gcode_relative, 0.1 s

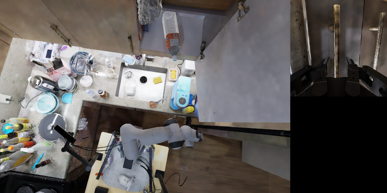R 311 -533 -83, 90 6 -44, -44 -3 -90, 34. Camera 162 -82 1532, 17 4 -99, 21 -98 0

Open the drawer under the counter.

G4 P0
